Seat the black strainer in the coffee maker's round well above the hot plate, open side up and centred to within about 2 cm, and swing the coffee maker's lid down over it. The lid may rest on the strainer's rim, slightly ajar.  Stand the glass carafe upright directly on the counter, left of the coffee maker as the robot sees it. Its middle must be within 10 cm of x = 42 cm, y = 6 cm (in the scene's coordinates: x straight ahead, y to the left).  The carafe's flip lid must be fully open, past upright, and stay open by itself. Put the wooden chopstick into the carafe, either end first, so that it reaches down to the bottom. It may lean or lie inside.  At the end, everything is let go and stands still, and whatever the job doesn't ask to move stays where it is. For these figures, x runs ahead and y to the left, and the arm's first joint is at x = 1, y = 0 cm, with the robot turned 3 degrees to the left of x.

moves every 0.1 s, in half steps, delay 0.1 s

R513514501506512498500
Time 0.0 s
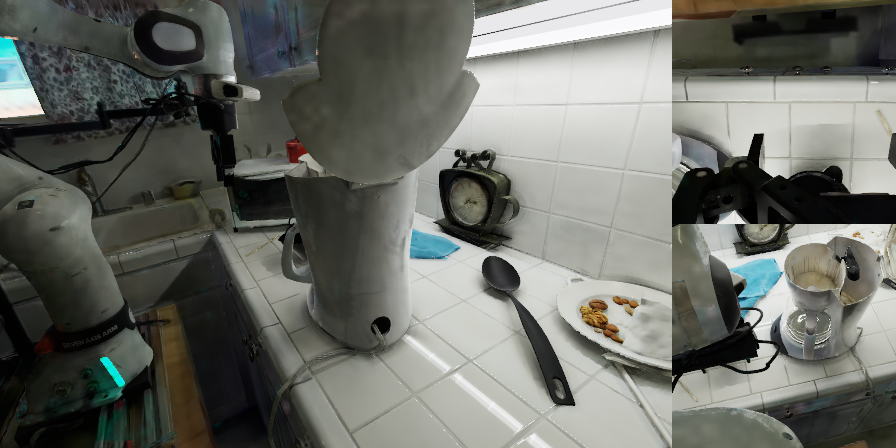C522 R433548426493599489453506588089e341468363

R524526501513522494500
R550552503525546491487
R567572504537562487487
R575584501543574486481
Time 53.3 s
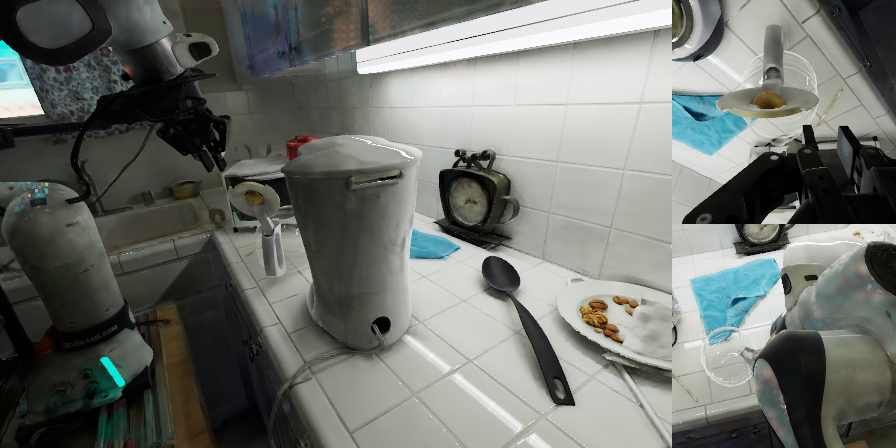C522 R438531407510591540402502520023e326500328

R435550620468528514500
R453568610475528509500
R467580603483528507500
R485600589491528504500
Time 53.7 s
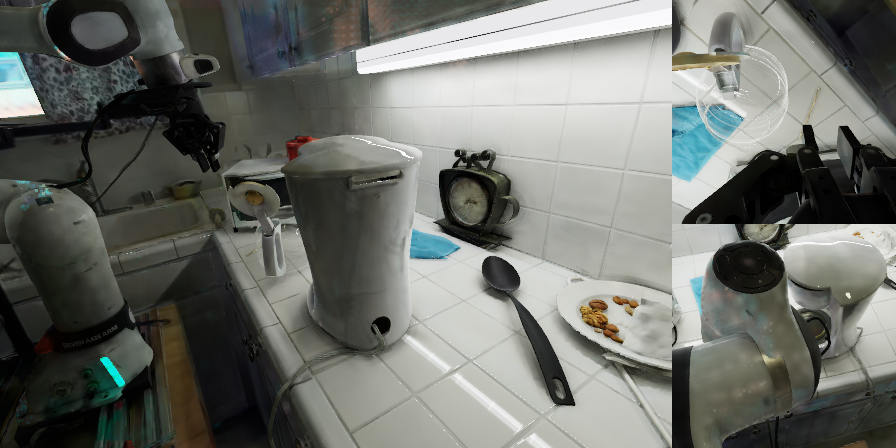C522 R427537427508596526404500528023e331490333

R495614580498526501500
R504628572502526499500
R508634567506524498500
R509638564506524498500
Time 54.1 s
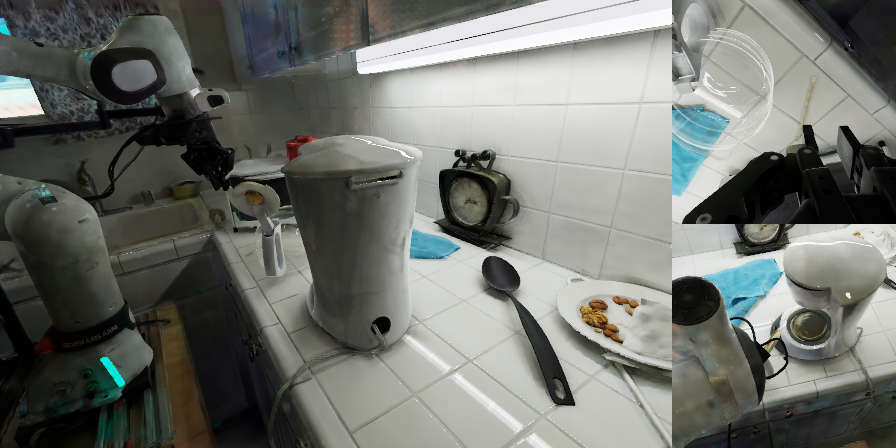C522 R426553442510596526407500536023e337482338

R509638564508524497500
R510628558506522498500
R508618552504520499500
R508590538503518501500
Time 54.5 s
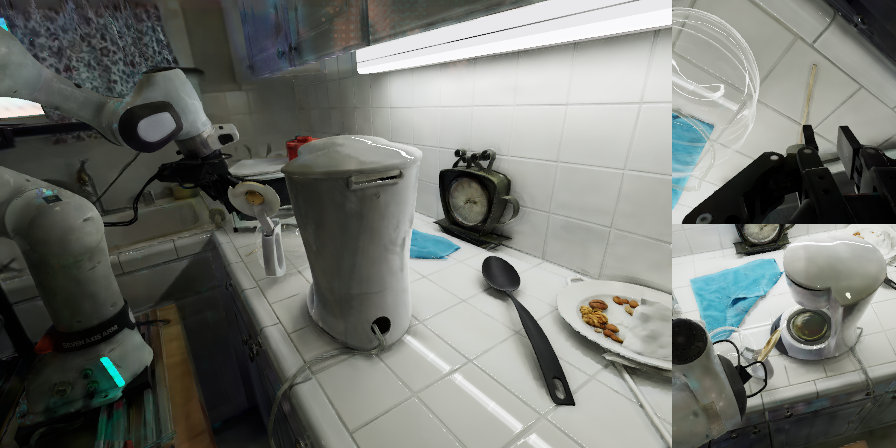C522 R427571453515594530409500543023e345473347

R508566526500516500500
R508538512498512501500
R505520504500510500500
R504506499501510502500
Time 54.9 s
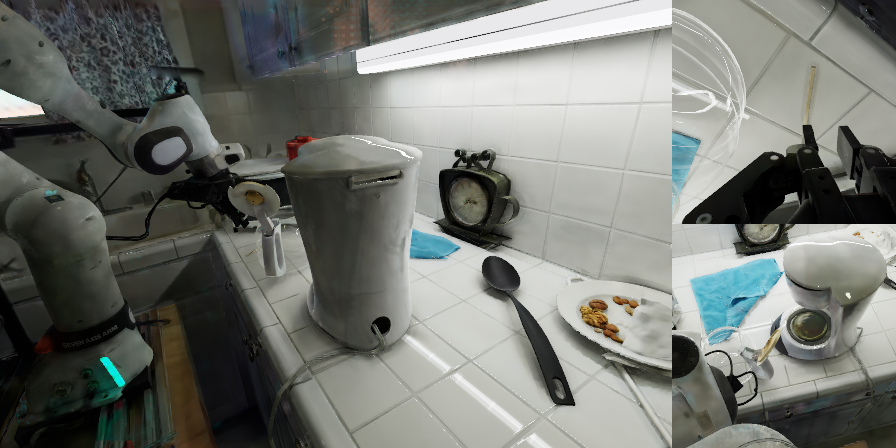C522 R427581458516594530411501546023e354466357

R503498498501510502500
R504496495501508502500
R504496495500508500500
R504498495500506500500
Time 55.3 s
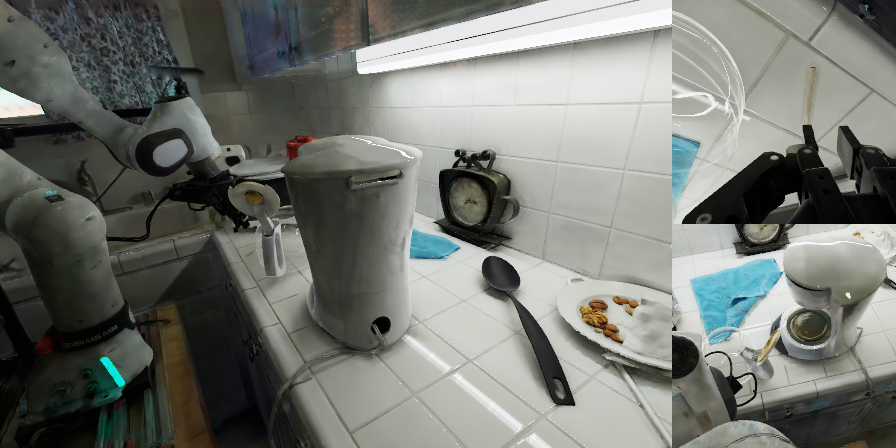C522 R427582458516594530412500547023e355465358

R504498495
R504498495
R504498495
R504498495
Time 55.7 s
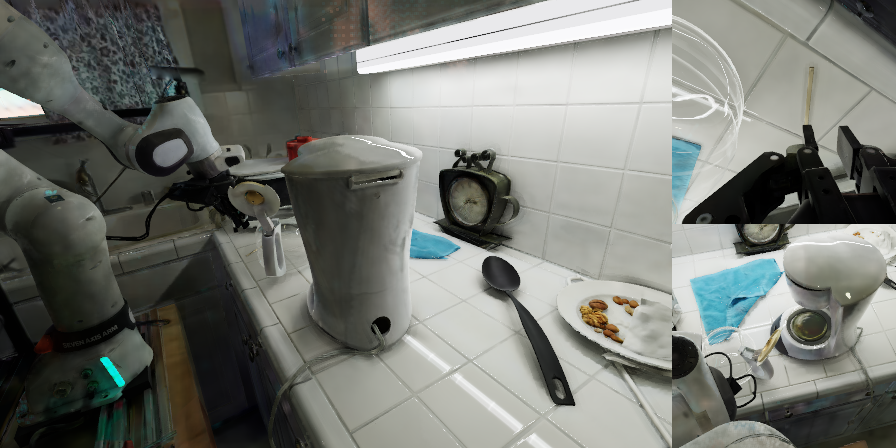C522 R427582458516594530413499549023e355465358

R504498495
R502498496
R501498497
hold
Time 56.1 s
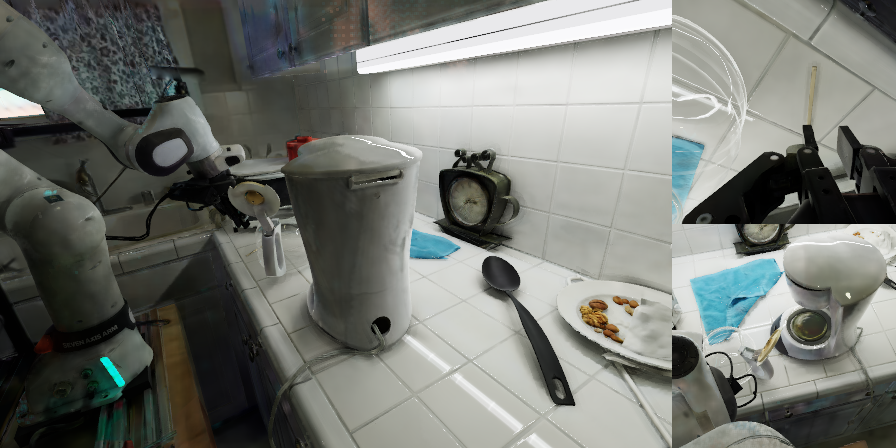C522 R428582458517594530413500549023e354465358

hold
R499502496
R499502496
R498502497
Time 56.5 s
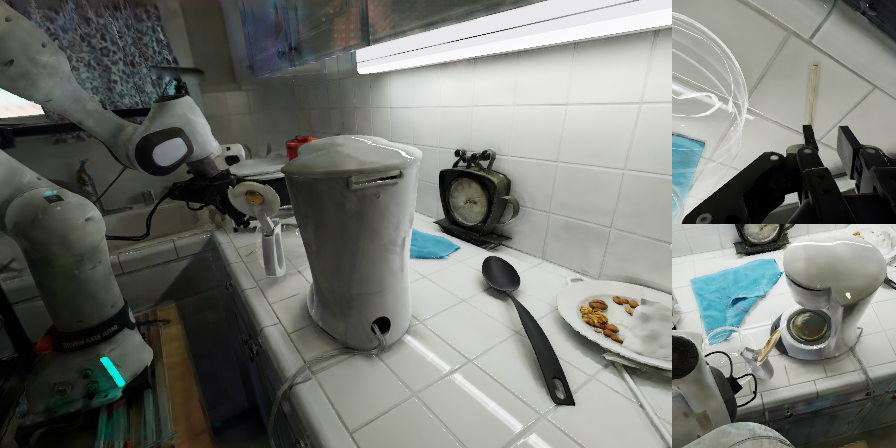C522 R428581458517594530413500549023e354465358

R498502497
R498502497
R498502497
R498502497
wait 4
R500514500
R500526500
R501552502498502501500
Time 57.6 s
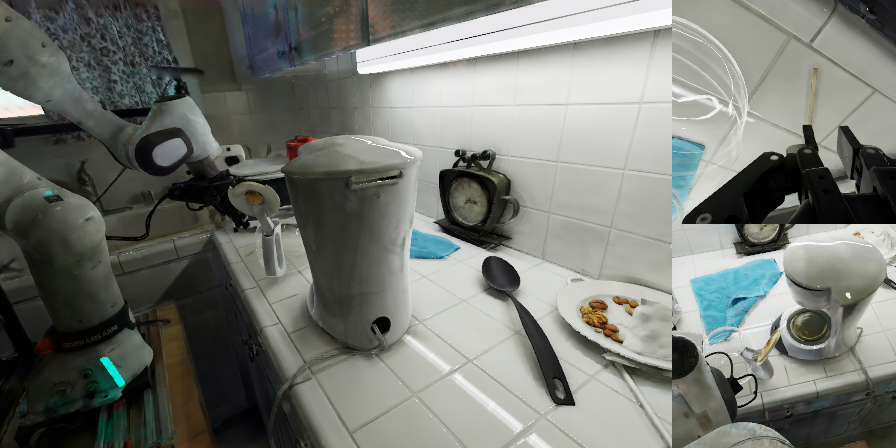C522 R428582457517594529413500549023e354465358

R504574507498502501500
R506590513497502502500
R507598517
R506586520
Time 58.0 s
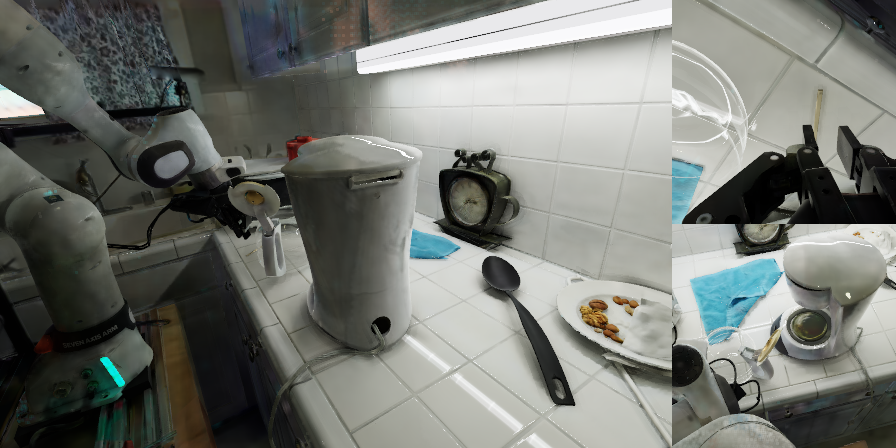C522 R427589456517595528413501549023e357463362

R503572519
R505556518
R505542518
R508530519
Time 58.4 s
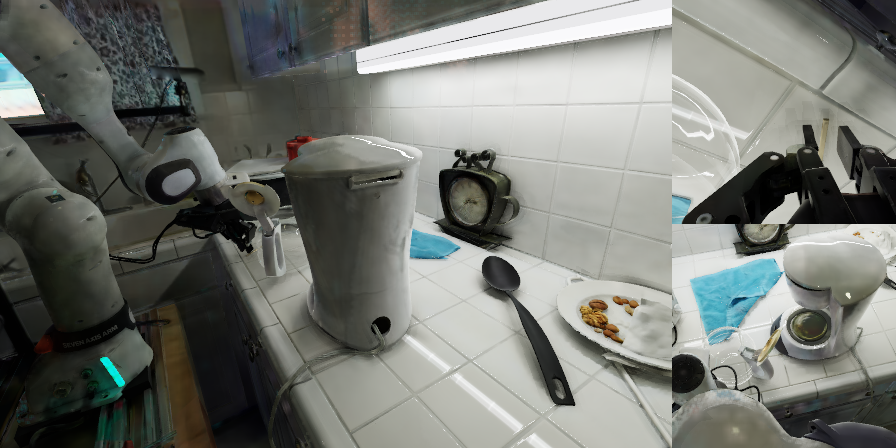C522 R427600456516595526413501549023e368460374

R508522519
R509514518
R509510518
R509506518
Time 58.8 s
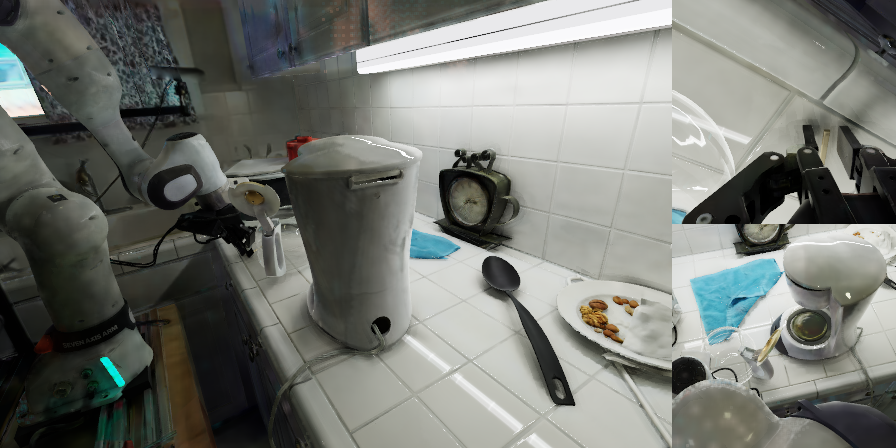C522 R427602456515596525413501550023e371460377

R509506518
R509506518
R507506514
R507506510
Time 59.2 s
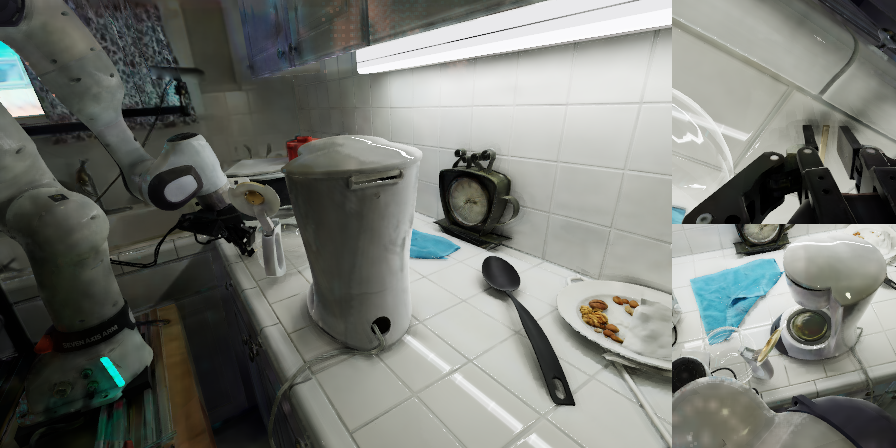C522 R427602457516595527414500550023e372460378

R505504504
R502504499
R498504497
R497504495
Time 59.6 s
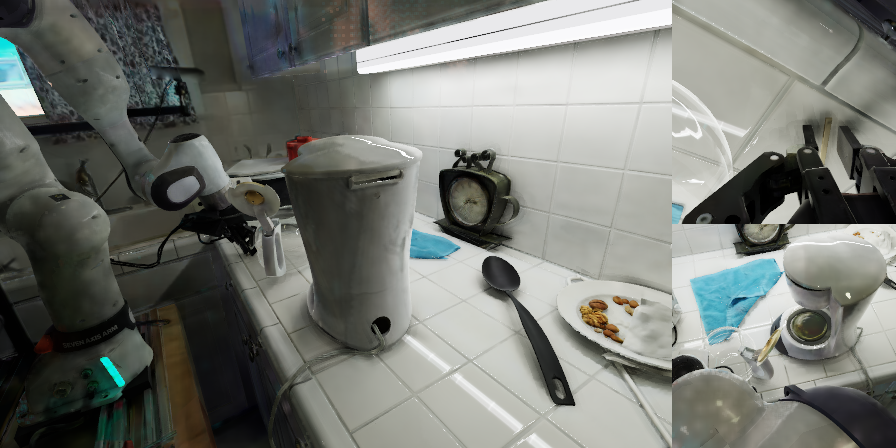C522 R429603458516595527413500550023e373460380

R497504495
R497504495498500501478
R497504495498500501478
R497504495498500501482
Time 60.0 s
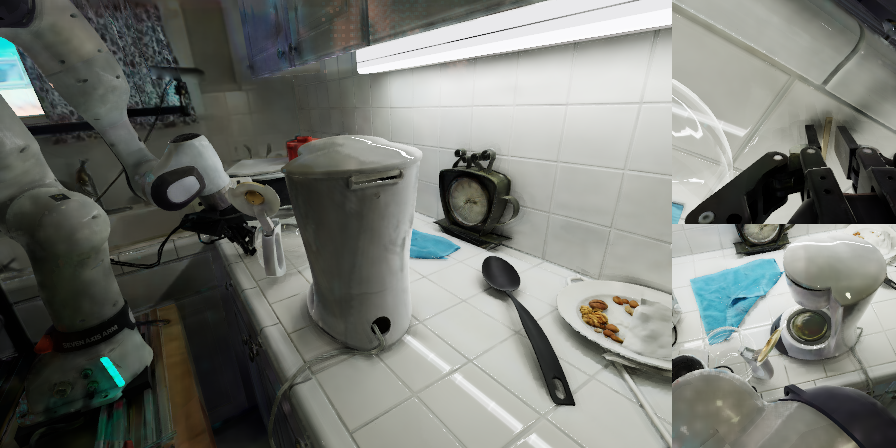C522 R429603458516595527413500550019e373460380

R495504496498500501491
R495504496
R495504496
R495504496
R495504496
R495504496
R495504496
R495504496
R495504496
R495504496
R495504496
R495504496
R495504496
R495504496
R495504496
R495504496
R495492496
R495478496
R497442495495498503498
R496406493493498504498
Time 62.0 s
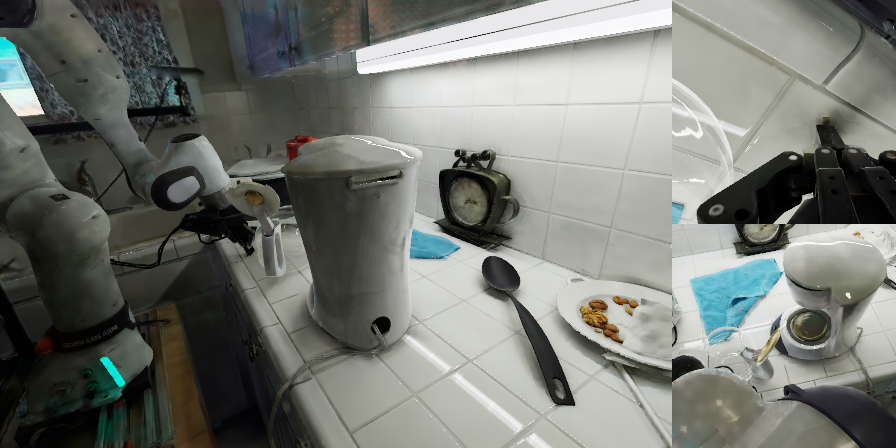C522 R429602458516595527413500550003e372460379

R500360493491496504498
R505326489489494502498
R510312479487492502498
R513312470484492501498
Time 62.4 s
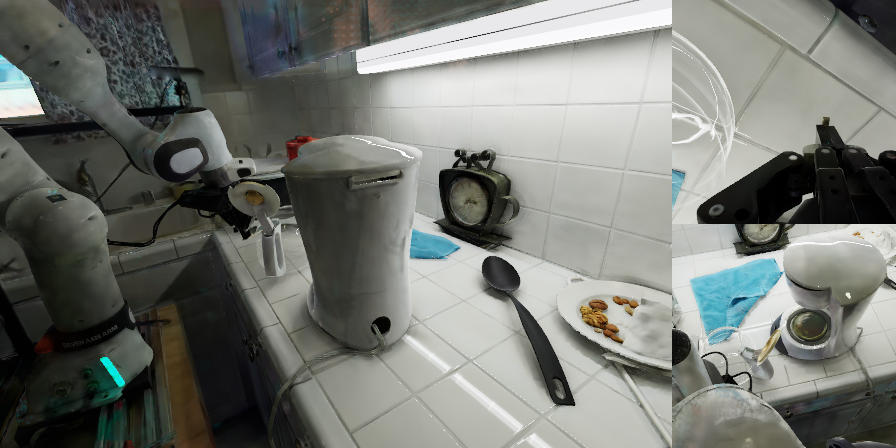C522 R428588460509597523412497547003e363462368

R530332447479488502498
R546354431475486502498
R572386407471482503498
R593408390469478504498
